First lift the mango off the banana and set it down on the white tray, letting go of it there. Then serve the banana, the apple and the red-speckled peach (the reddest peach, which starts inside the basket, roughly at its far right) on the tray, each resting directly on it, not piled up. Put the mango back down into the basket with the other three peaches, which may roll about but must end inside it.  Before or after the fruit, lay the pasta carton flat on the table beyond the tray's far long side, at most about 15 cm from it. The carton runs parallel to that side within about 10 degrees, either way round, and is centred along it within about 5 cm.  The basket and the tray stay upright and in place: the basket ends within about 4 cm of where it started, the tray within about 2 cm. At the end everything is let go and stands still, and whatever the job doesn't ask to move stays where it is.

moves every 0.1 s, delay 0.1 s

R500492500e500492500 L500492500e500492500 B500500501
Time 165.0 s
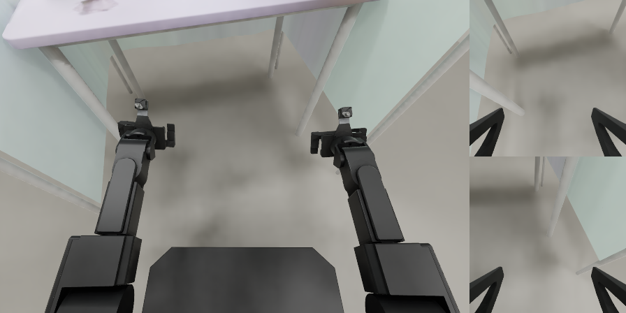C561 R574634347509556583599485500099e580607230 L437630351490553584599514503099e432607234

R501485500e500486500 L499485499e499485499
R501478500e500479500 L499479499e499479499
R501473500e500473500 L499474499e500473499
R501468500e500469500 L499470499e500469499
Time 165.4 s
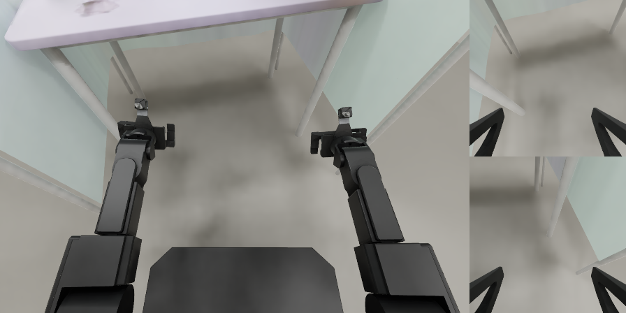C560 R575635342508556583599485500099e582608225 L438630345489553584599514504099e433608228

R501465500e500465500 L500466499e500465499
R500460501e499462500 L500462500e500461499
R499458502e498458500 L499458500e500458499
R500458501e498454500 L498457501e500454499
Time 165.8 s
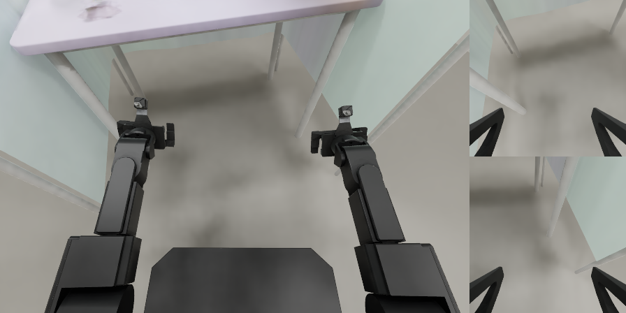C561 R571630342509557582599486499099e577605225 L434626347490554583599514503099e428605230

R500457501e498450500 L499457501e501450499
R501457502e498446500 L501457501e503446499
R500457502e496442500 L501456502e504443499
R500457502e495439500 L502456502e505439499
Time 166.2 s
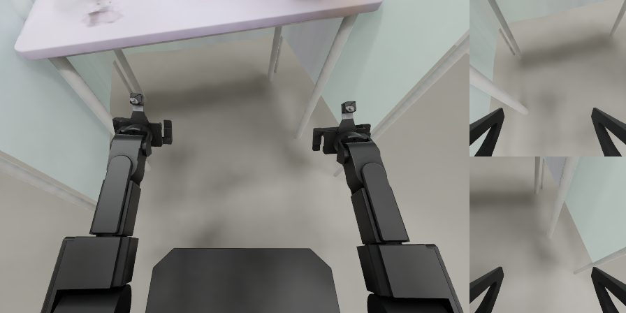C561 R576630346509557582599486499099e583608229 L438625349489555583599514504099e433608233

R499456503e494435499 L501455503e505435499
R499462503e493439499 L502462503e506438498
R499469503e491442499 L502469503e508442497
R500467503e491438499 L502469501e509438496
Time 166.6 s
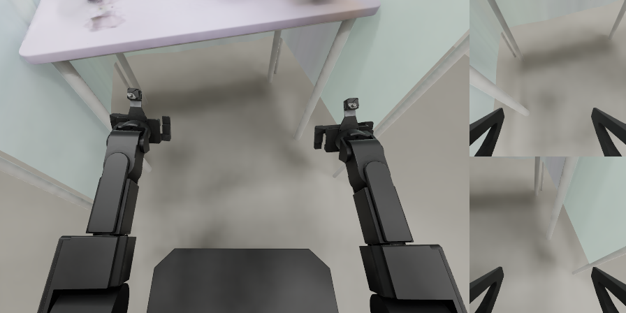C561 R573627346508556582599486500099e581608230 L435622350489553584599514505099e429608234

R500471502e491441499 L501473500e509441496
R500466503e491437499 L501469501e509437496
R500470502e491440499 L501472500e509440496
R500465503e491436499 L501468501e509436496
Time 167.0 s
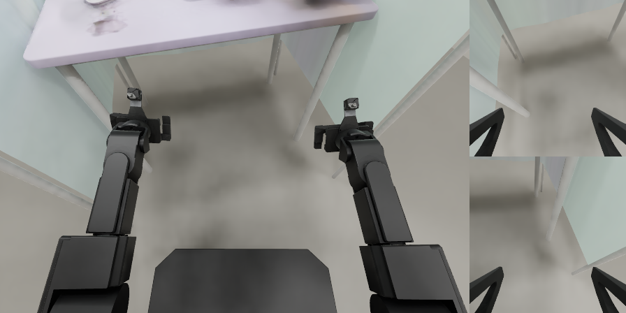C560 R575626351509557582599486499099e582607235 L437622357489554584599514503099e430607240

R500468503e491439499 L501471500e509439496
R500471503e491442499 L501473501e509442496
R500467503e491438499 L501469501e509438496
R500471502e491441499 L501473500e509441496
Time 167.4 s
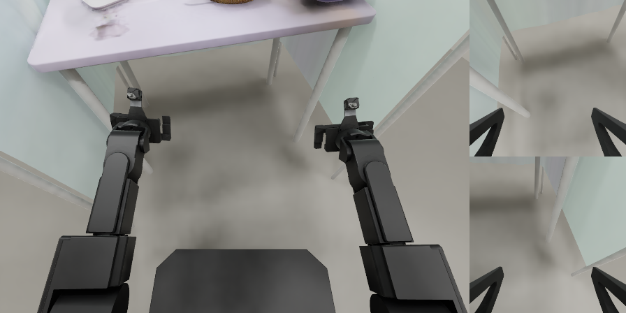C560 R577623350509556582599486499099e585604234 L439618354489553584599514504099e433604238

R500466503e491437499 L501469501e509437496
R500470502e491440499 L501472500e509440496
R500466503e491436499 L501468501e509436496
R500469503e491439499 L501471500e509439496
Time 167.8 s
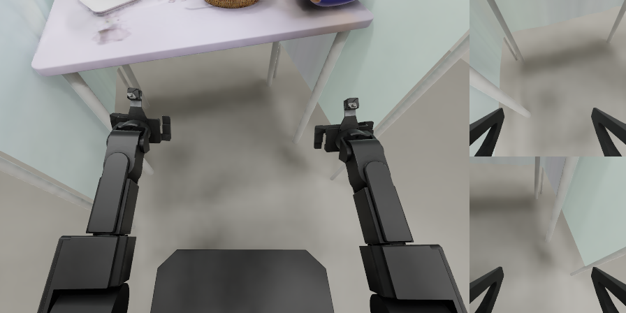C561 R573624344509557582599486498099e580604228 L435619350490554584599514503099e428604234

R500471503e491442499 L501473501e509442496
R500467503e491438499 L501470501e509438496
R500470502e491441499 L501473500e509441496
R500466503e491437499 L501468500e509437496
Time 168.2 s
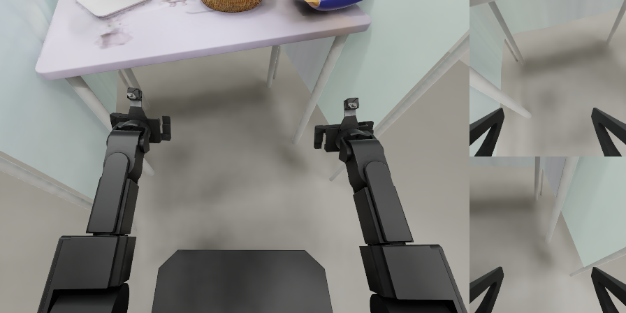C561 R572627344509556582599486499099e580608228 L434622349489553584599514504099e428608233

R500470503e491440499 L501472500e509440496
R500466503e491436499 L501467501e509436496
R500469503e491439499 L501471501e509439496
R500471503e491442499 L501473501e509442496
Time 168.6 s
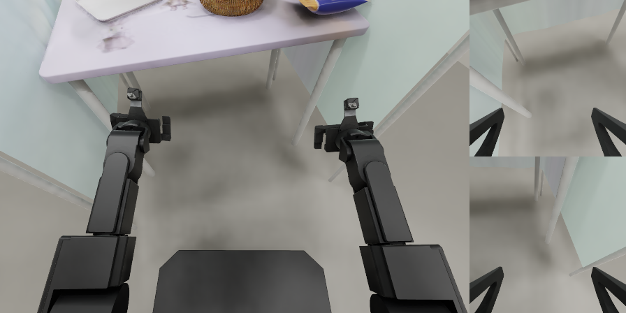C561 R575627345510557582599486498099e582608229 L437623351490554584599514503099e430608234

R500468503e491438499 L501470501e509438496
R500470502e491441499 L501473500e509441496
R500466503e491437499 L501469500e509437496
R500470502e491440499 L501472500e509440496
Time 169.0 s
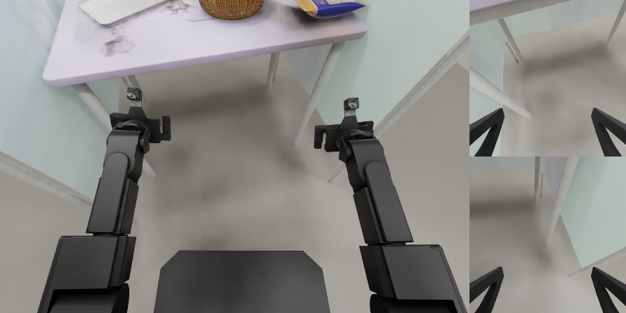C560 R572623347508556582599486500099e581603231 L434618351489553584599514504099e429603234

R500466503e491436499 L501468501e509436496
R500469503e491439499 L501471500e509439496
R500471503e491442499 L501474501e509442496
R500468503e491438499 L501470501e509438496
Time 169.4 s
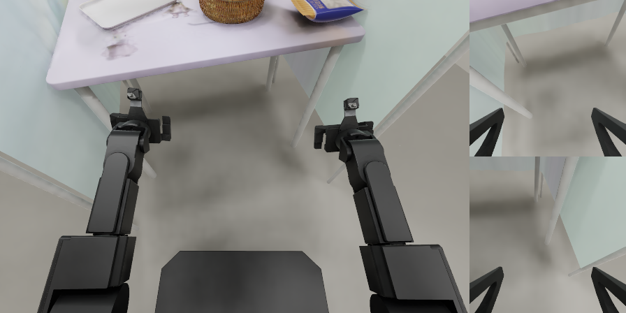C560 R580626347508556582599486500099e589607231 L442621350488553584599514505099e437607234

R500470502e491441499 L501473500e509441496
R500466502e490437499 L501469500e509437496
R500470502e491440499 L501472500e509440496
R500465503e491436499 L501468501e509436496
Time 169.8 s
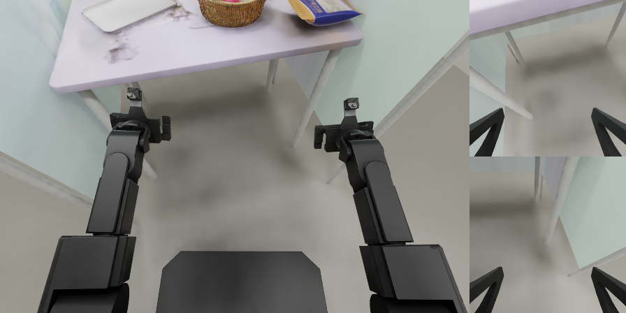C560 R576624347508557582599486500099e584605231 L438620351489554584599514504099e432605235

R500469503e491439499 L501471500e509439496
R500471503e490442499 L501474501e509442496
R500468503e491438499 L501470501e509438496
R501470502e491441499 L501473500e509441496
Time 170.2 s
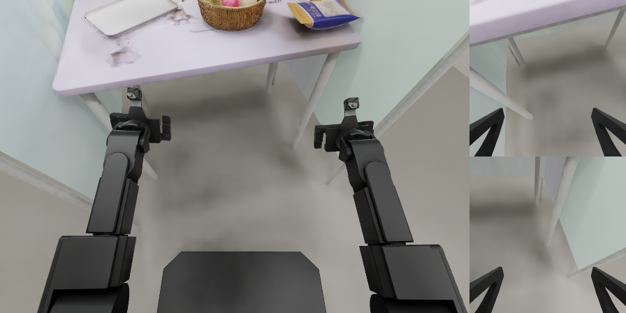C560 R578621348509556582599486499099e586602232 L440616353489553584599514504099e434601236

R500466503e491437499 L501469500e509437496
R500470502e491440499 L501472500e509440496
R500466503e490436499 L501468501e509436496
R500469503e491439499 L501471500e509439496
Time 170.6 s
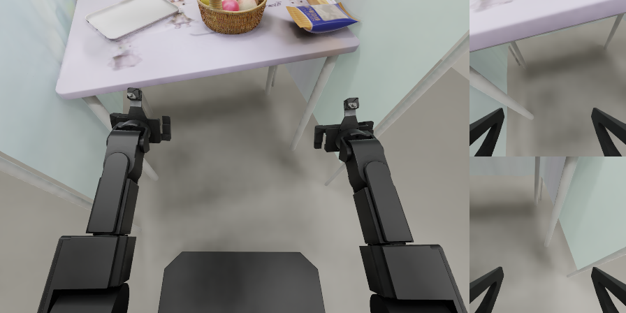C561 R574624344509557582599486498099e581605228 L436620350490554584599514503099e429605233

R500472503e491442499 L501474501e509442496
R500468503e490438499 L501470501e509438496
R500471502e491441499 L501473500e509441496
R500466503e491437499 L501469500e509437496
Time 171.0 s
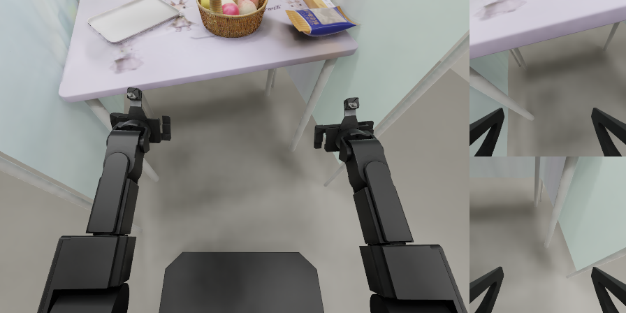C560 R575624346508556582599486500099e584605230 L437620350489553584599514505099e431605233

R500470502e491440499 L501472500e509440496
R500465503e491436499 L501468501e509436496
R500469502e490439499 L501471501e509439496
R500471503e490442499 L501474501e509442496
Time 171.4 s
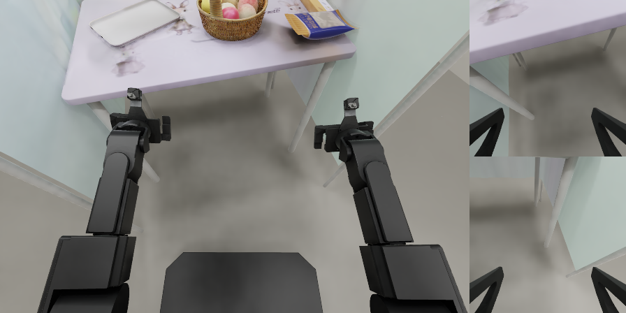C560 R574627350509557582599486499099e583608234 L437622354489554584599514504099e431607238

R500468503e491438499 L501470501e509438496
R501471502e491441499 L501473500e509441496
R500467503e490437499 L501469500e509437496
R500470502e491440499 L501472500e509440496
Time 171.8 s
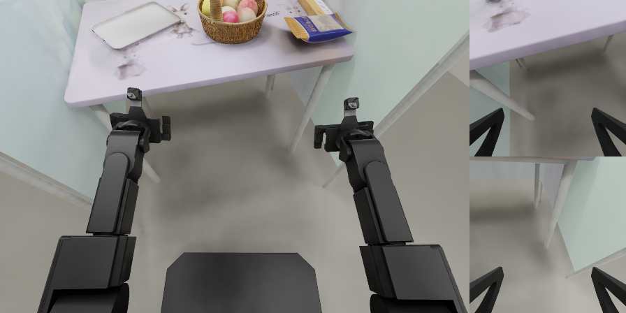C560 R574627348508556582599486500099e583608232 L437622351489553584599514504099e431608235

R500466503e490436499 L501468501e509436496
R500470502e491439499 L501471501e509439496
R500472503e491442499 L501474501e509442496
R500468503e491438499 L501470501e509438496
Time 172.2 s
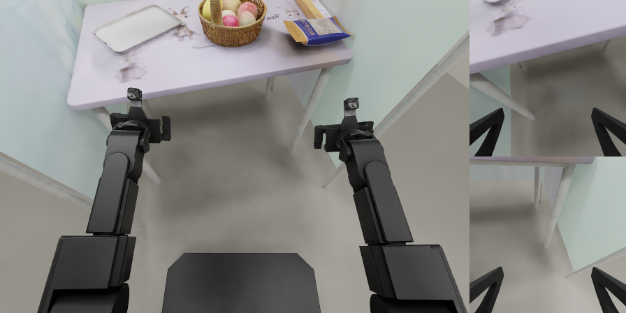C560 R575628349509556582599486499099e582609233 L437623354489554584599514504099e430608237

R500471502e491441499 L501473500e509441496
R500466503e490437499 L501469500e509437496
R500470502e491440499 L501472500e509440496
R500466503e491436499 L501468501e509436496
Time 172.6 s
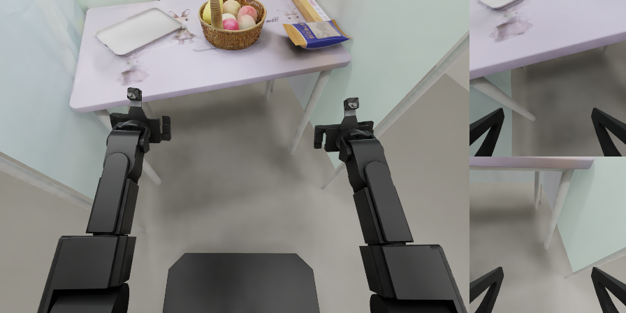C560 R574625350508556582599486500099e583605233 L436620353488554584599514505099e431605236

R500469502e490439499 L501471500e509439496
R500472503e491442499 L501474501e509442496
R501468503e490438499 L501470501e509438496
R501471502e490441499 L501473500e509441496
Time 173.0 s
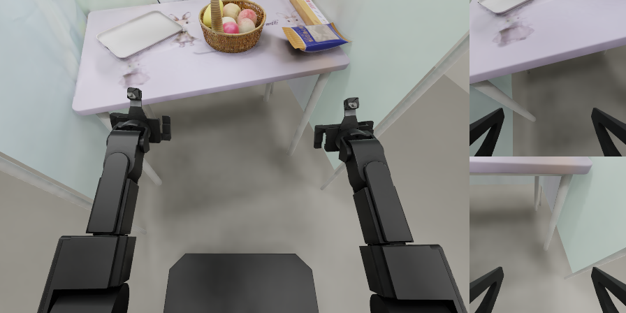C561 R573627347509556582599486499099e581608230 L436623352490553584599514503099e429608235

R501466503e491437499 L501469500e509437496
R501470502e491440499 L501472500e509440496
R500465503e490436499 L501468501e509436496
R501469502e490439499 L501471501e509439496
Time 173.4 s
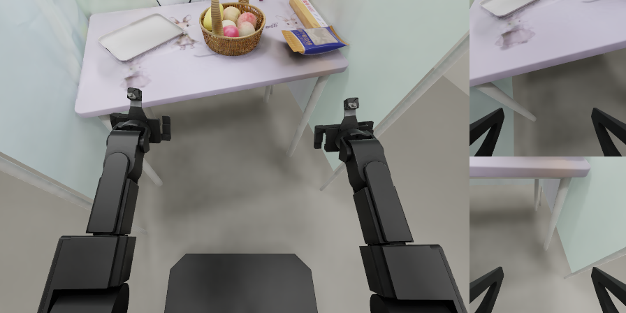C560 R576626349508557582599486500099e584606233 L438621353489554584599514504099e432606236

R500472503e490442499 L501474501e509442496
R501468503e491438499 L501470501e509438496
R501471502e491441499 L501473500e509441496
R500466503e490437499 L501469500e509437496
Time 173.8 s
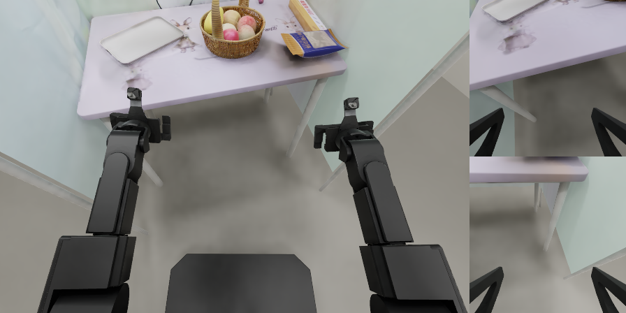C560 R577625347509556582599486499099e585606231 L439620351489553584599514504099e433605234

R500470502e490440499 L501472500e509440496
R501466503e490436499 L501468501e509436496
R501469503e491439499 L501471500e509439496
R501472503e491442499 L501474501e509442496
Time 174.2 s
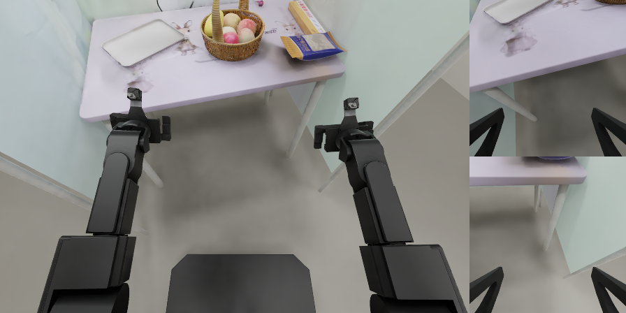C560 R575627346509557582599486499099e583608230 L437622351489554584599514504099e430607234

R500468503e490438499 L501470501e509438496
R501470502e491441499 L501473500e509441496
R500466503e491437499 L501469500e509437496
R501470502e490440499 L501472500e509440496
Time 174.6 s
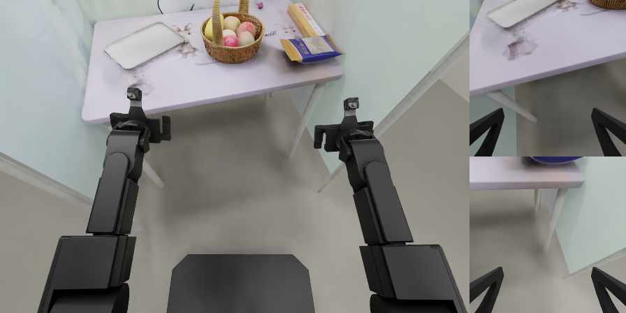C561 R573625346509556582599486499099e581606229 L435620350489553584599514504099e429606234

R500466503e490436499 L501468501e509436496
R501469502e491439499 L501471500e509439496
R501472503e490442499 L501474501e509442496
R501468503e490438499 L501470501e509438496
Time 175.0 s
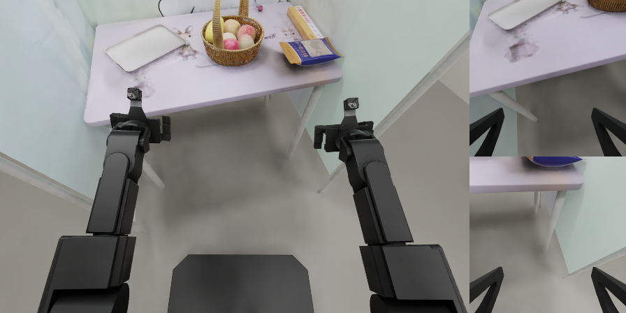C559 R573624349509556582599486499099e581605232 L435619353489554584599514504099e429605237

R501471502e491441499 L501473500e509441496
R501466503e491437499 L501469500e509437496
R501470502e490440499 L501472500e509440496
R500465503e490436499 L501468501e509436496
